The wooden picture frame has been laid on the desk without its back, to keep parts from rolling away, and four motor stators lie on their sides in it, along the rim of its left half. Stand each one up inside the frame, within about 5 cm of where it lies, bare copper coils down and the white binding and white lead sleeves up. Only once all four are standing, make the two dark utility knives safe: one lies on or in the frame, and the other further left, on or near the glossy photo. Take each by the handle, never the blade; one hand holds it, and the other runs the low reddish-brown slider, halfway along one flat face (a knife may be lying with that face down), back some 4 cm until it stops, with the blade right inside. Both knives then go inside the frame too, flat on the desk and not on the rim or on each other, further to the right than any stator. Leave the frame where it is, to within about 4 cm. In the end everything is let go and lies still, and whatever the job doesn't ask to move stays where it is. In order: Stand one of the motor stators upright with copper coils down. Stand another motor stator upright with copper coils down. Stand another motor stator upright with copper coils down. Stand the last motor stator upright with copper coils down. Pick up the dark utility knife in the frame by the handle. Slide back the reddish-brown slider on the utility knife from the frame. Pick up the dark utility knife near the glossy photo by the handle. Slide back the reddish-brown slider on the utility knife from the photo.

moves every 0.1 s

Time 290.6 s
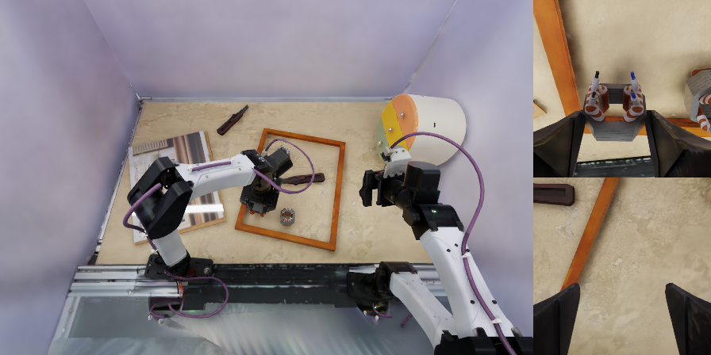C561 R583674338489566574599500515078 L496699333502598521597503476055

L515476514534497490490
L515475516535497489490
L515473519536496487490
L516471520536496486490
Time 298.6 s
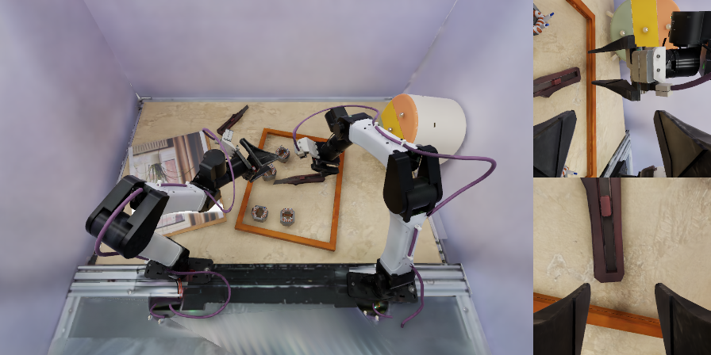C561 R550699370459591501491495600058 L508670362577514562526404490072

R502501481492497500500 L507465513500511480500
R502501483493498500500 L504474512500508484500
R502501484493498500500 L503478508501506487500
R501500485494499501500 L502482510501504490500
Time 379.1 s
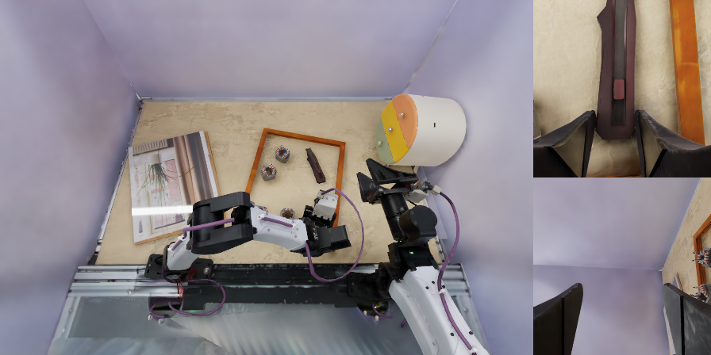C561 R571651343487496599500600504073 L543709323524565572595499470035

R499502500 L497500500
hold
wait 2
L500499499499500500527
L500499499499500500527
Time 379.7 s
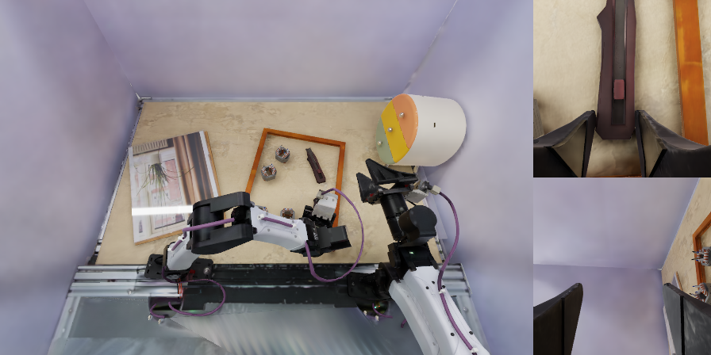C561 R571651343487496599500600504073 L542710323523565572595500470047

L500499500499500500526
L502498500
L503498500
L504498499
L504498499
L502487499
L500476499500500500500
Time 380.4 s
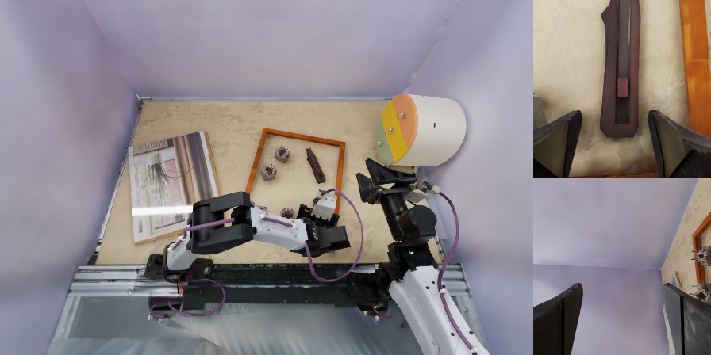C561 R571651343487496599500600504073 L541710323521566572595502470061

L489457496499500502500
L481438494499500503500
L482431492500500498500
L487435491500501495500
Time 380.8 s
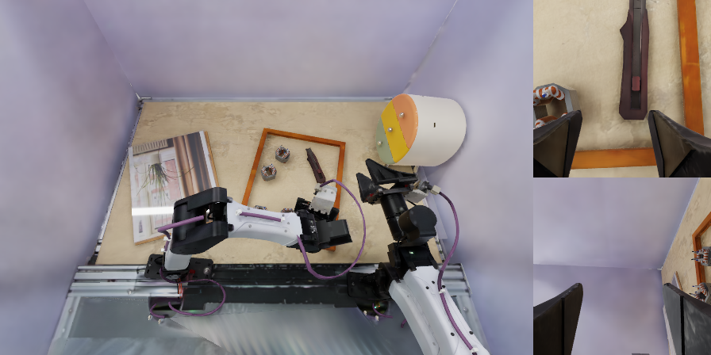C561 R571651343487496599500600504073 L537697322520566572596503471061

L492461492500501496500
L495483495
L498497497
L499500498
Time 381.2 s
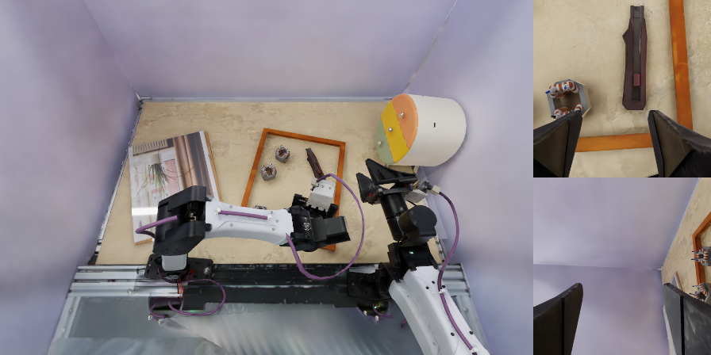C561 R571651343487496599500600504073 L535687321523565572595499470061

L501499498
L502499498
L502499498
L502499498
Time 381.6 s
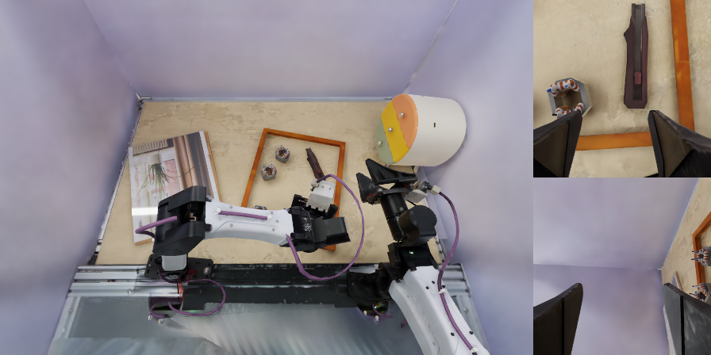C561 R571651343487496599500600504073 L535687320523566572595500470061

L502499500
L502499500
hold
hold
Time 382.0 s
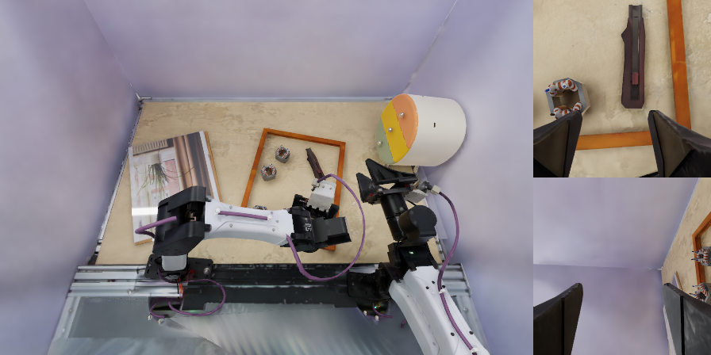C561 R571651343487496599500600504073 L536686320524565572595499470061

hold
hold
hold
hold
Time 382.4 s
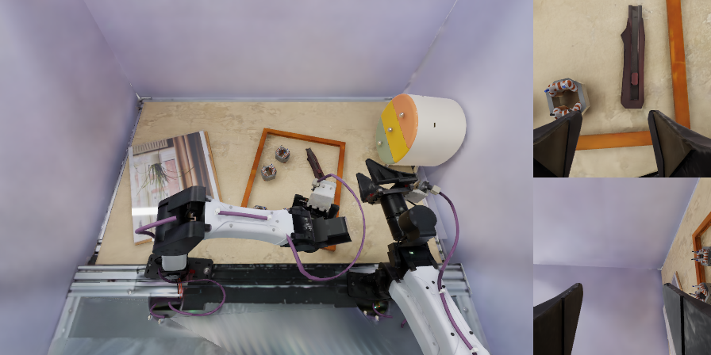C561 R571651343487496599500600504073 L536686320524565572595499470061

hold
hold
hold
hold
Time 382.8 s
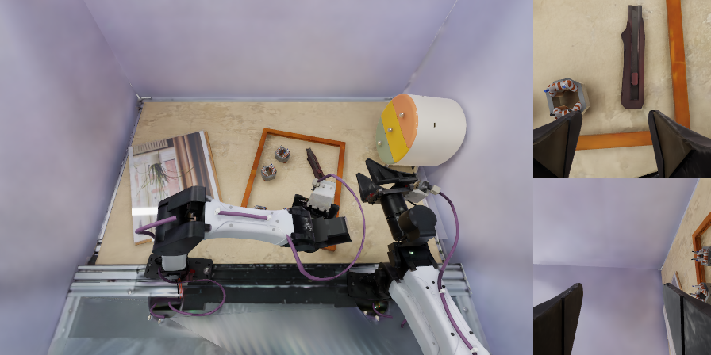C561 R571651343487496599500600504073 L536686320524565572595499470061

hold
hold
hold
hold
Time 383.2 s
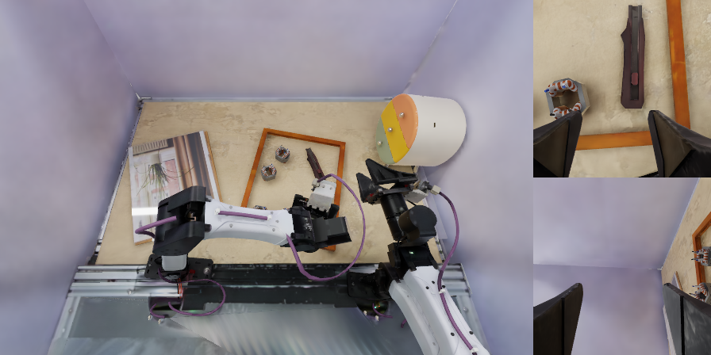C561 R571651343487496599500600504073 L536686320524565572595499470061

done
